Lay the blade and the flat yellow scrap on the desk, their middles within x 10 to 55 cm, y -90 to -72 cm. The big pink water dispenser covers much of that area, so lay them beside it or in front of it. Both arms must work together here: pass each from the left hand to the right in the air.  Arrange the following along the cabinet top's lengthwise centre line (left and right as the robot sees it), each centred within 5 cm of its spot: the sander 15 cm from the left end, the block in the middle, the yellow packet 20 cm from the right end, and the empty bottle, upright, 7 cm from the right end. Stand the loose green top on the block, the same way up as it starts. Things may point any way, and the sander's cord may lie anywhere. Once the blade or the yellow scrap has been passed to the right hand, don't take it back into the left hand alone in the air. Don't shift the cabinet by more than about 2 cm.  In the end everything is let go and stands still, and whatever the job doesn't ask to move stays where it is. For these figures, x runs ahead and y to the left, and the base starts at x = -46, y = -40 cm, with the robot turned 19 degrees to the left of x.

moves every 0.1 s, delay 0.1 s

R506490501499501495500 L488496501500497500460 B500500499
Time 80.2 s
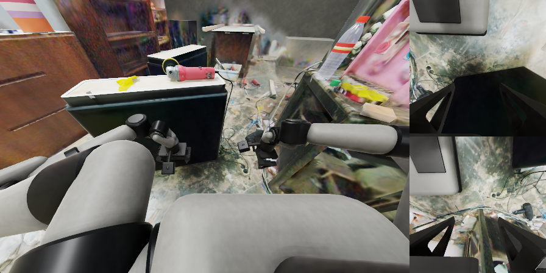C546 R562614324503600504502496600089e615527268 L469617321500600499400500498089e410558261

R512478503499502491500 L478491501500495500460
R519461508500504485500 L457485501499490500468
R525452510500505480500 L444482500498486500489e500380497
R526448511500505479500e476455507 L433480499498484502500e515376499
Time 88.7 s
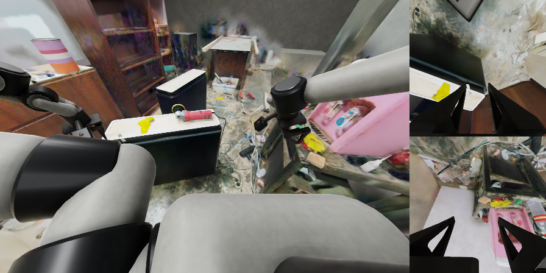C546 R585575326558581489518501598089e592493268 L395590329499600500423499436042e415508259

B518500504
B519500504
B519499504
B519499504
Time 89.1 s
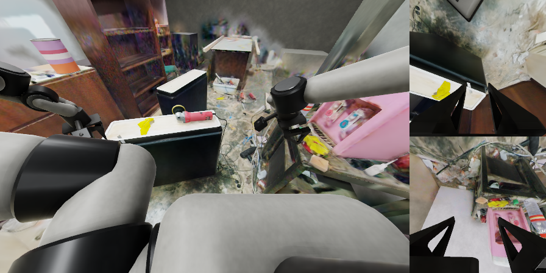C545 R582578327558581488519501598089e589496270 L391592332499600500423499437042e412511262

B519499505
B519499505
B519499505
B519499505
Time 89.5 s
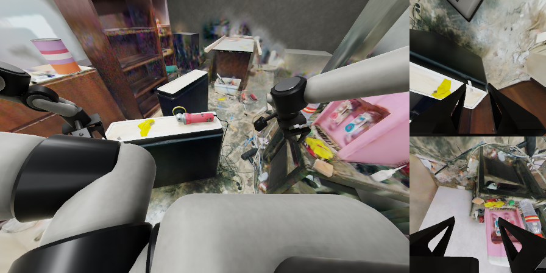C546 R585575325558581489517501599089e592492268 L394589327499600500424499435042e416507257

B519499504
B520499504
B520499505
B520499505
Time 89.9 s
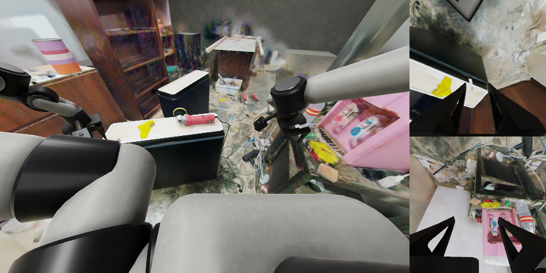C546 R585580324558581489518501598089e592497267 L394594326499600500423499436042e416512257

B519499504
B519499505
B519500505
B519500504
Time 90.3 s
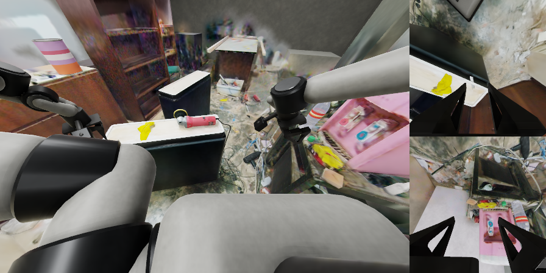C546 R585575327558581489517501599089e593493269 L395589327499600500424499435042e416507258

B519500505
B519500504
B519500505
B519500505
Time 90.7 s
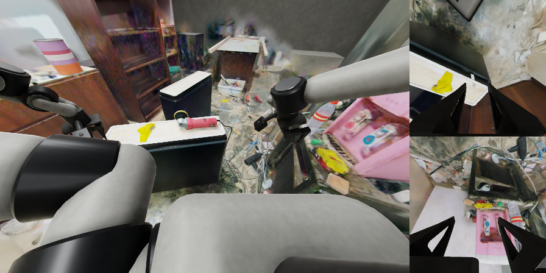C545 R584576328558581489518501598089e591494270 L393590330499600500423499436042e414509260

B519500504
B519500504
B519500505
B520500505
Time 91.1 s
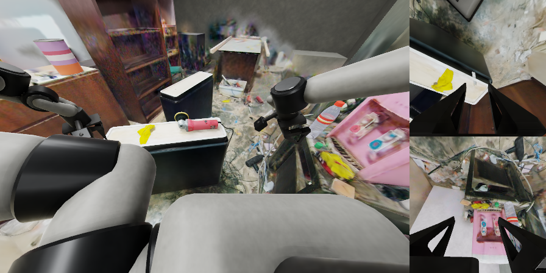C546 R586576325558581489517501599089e593494268 L395590326499600500424499435042e417508257

B520500505
B520500505
B519500504
B519500504
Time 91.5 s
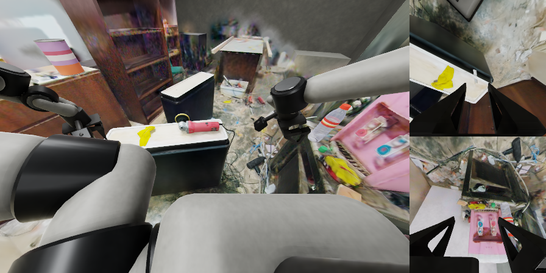C544 R584575330558581490517501599089e592493273 L393590331499600500424499435042e415508261

B519501504
B519501505
B519501505
B519500505
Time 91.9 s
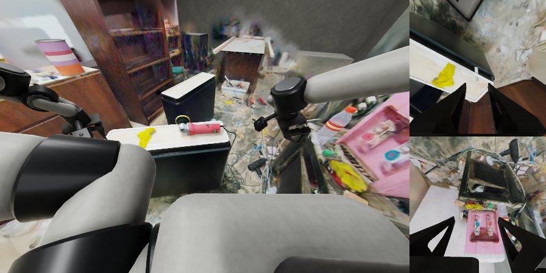C545 R584572330558581489517501598089e592490273 L393587332499600500424499436042e415505262

B519500505
B519500504
B520500504
B520500504
